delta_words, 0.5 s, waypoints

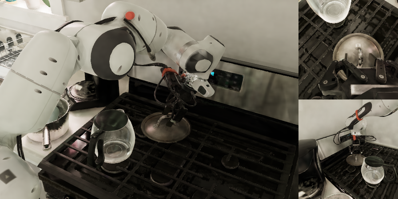R 66 699 915, -47 88 -10, -16 3 99, 70. Camera 778, 0 55 83, 100 0 0

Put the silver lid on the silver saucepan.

R left 3 down 2 away 5 tipaway 1 close 53
